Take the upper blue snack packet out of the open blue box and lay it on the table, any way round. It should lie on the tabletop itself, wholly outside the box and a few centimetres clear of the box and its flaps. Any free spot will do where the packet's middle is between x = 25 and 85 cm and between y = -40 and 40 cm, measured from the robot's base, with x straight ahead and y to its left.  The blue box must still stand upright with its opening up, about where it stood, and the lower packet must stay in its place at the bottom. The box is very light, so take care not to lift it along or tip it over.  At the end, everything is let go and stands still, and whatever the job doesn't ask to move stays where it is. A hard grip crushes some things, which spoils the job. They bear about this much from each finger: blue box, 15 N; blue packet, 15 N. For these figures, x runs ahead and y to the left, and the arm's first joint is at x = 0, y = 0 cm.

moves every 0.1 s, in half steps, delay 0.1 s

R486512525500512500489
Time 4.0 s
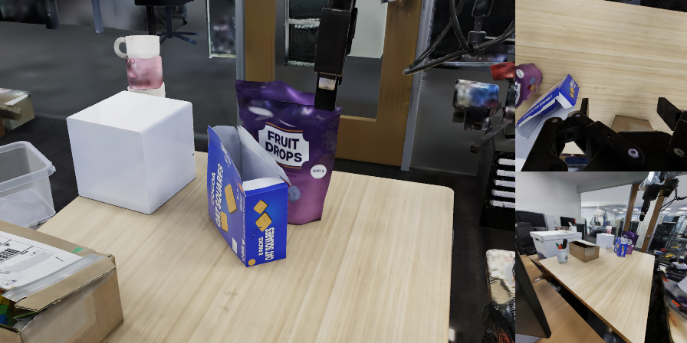C527 R523552399493600500480499402088e643477366

R472522548499524497489
R467526559499528497491
R455532574499534497488
R446532584501538498489
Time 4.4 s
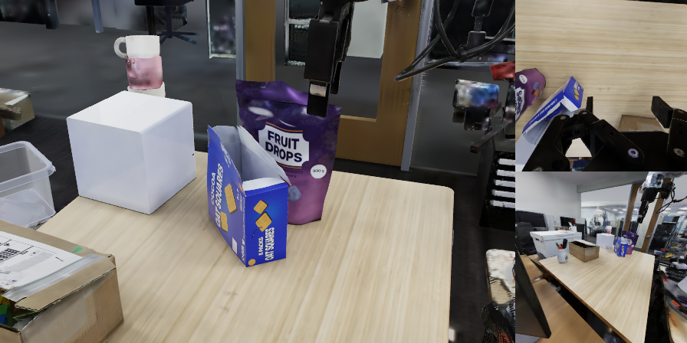C527 R522555403494600500471498404076e640476367

R448526576501534498491
R445526579501534498488
R444528583501538498489
R448524576501534498491
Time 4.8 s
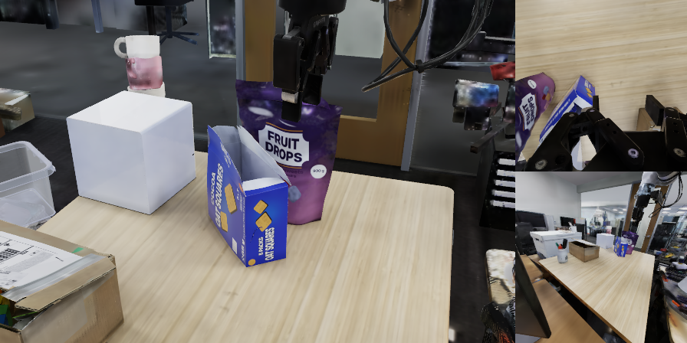C527 R516560412495600500456498410059e630473369

R447526580501536496489
R444528583501538496489
R448524576501534498490
R447528582501536498488
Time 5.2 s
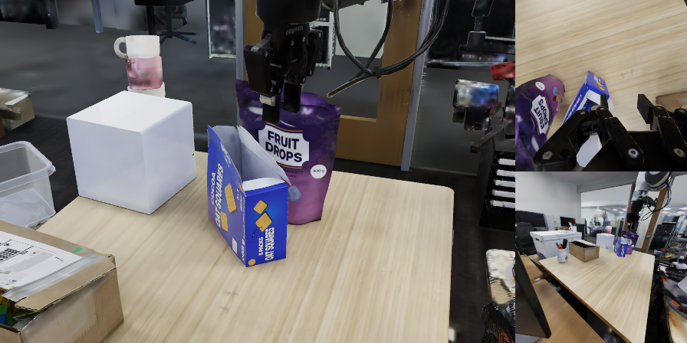C527 R511564422497600500441498419044e620472372

R445530585501538498489
R448524576501534498491
R445526579501534498488
R446526577501534498489
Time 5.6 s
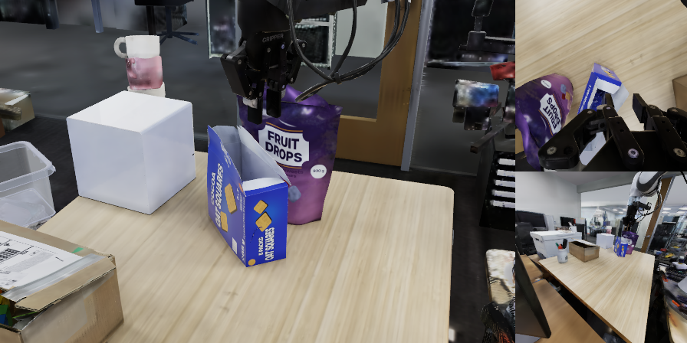C527 R505569432499600500428499430031e609473377

R447524573501534498491
R459518556500526500500
R461514550500522500489
R465510543499520502489
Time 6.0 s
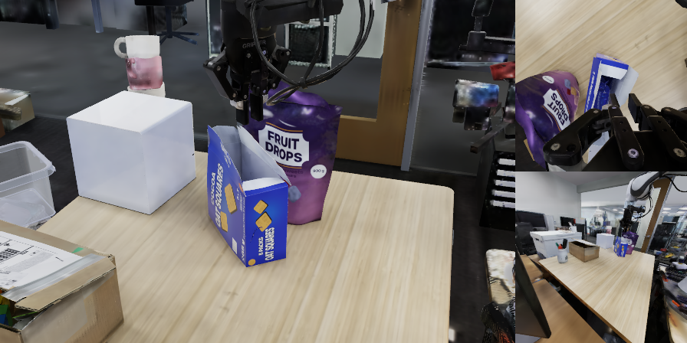C527 R501573440501600500420501441019e601474381

R468508540499518502491
R471508537499518502500
R473506531499516502500
R474506529499514502500
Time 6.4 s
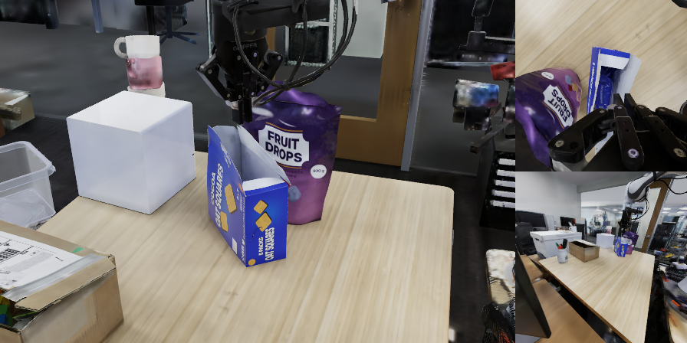C527 R498575445501600501416502446009e596476384

R477504526499514504500
R477504526499512504500
R479504527499512504500
R480502523499510502500
